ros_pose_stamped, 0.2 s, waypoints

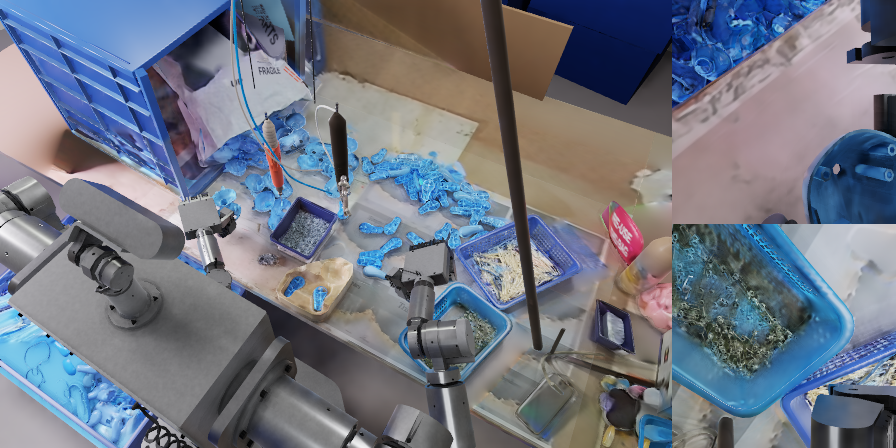R 485 -281 174, 2 -31 -95, -99 10 -6, 82, tips -59 -47 147, -84 -141 146, -59 -159 143, -6 -90 64. L 386 347 79, 13 -6 -99, 18 98 -4, 50, tips -57 82 129, -71 149 129, -38 153 127, -11 105 32. Camera -97 -384 1211, 49 31 -82, 52 -85 -1
right_pose: {position: {x: 0.4847, y: -0.2814, z: 0.1743}, orientation: {x: 0.660, y: -0.734, z: 0.126, w: 0.098}}
right_gripper: {position: 0.0818}
right_thumb: {thumb_x: -0.0588, thumb_y: -0.0473, thumb_z: 0.1468}
right_index: {index_x: -0.0838, index_y: -0.1411, index_z: 0.1459}
right_middle: {middle_x: -0.0590, middle_y: -0.1592, middle_z: 0.1432}
right_ring: {ring_x: -0.0056, ring_y: -0.0899, ring_z: 0.0636}
left_pose: {position: {x: 0.3855, y: 0.3472, z: 0.0795}, orientation: {x: 0.091, y: 0.993, z: -0.026, w: 0.068}}
left_gripper: {position: 0.0495}
left_thumb: {thumb_x: -0.0565, thumb_y: 0.0816, thumb_z: 0.1291}
left_index: {index_x: -0.0709, index_y: 0.1493, index_z: 0.1287}
left_middle: {middle_x: -0.0385, middle_y: 0.1525, middle_z: 0.1269}
left_ring: {ring_x: -0.0114, ring_y: 0.1051, ring_z: 0.0318}

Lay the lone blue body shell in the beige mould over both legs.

right_pose: {position: {x: 0.4848, y: -0.2814, z: 0.1744}, orientation: {x: 0.660, y: -0.734, z: 0.126, w: 0.098}}
right_gripper: {position: 0.0834}
right_thumb: {thumb_x: -0.0586, thumb_y: -0.0479, thumb_z: 0.1466}
right_index: {index_x: -0.0833, index_y: -0.1403, index_z: 0.1457}
right_middle: {middle_x: -0.0587, middle_y: -0.1587, middle_z: 0.1431}
right_ring: {ring_x: -0.0056, ring_y: -0.0900, ring_z: 0.0639}
left_pose: {position: {x: 0.3806, y: 0.3454, z: 0.0915}, orientation: {x: 0.125, y: 0.989, z: -0.032, w: 0.069}}
left_gripper: {position: 0.0482}
left_thumb: {thumb_x: -0.0566, thumb_y: 0.0813, thumb_z: 0.1293}
left_index: {index_x: -0.0709, index_y: 0.1495, index_z: 0.1288}
left_ring: {ring_x: -0.0112, ring_y: 0.1051, ring_z: 0.0324}
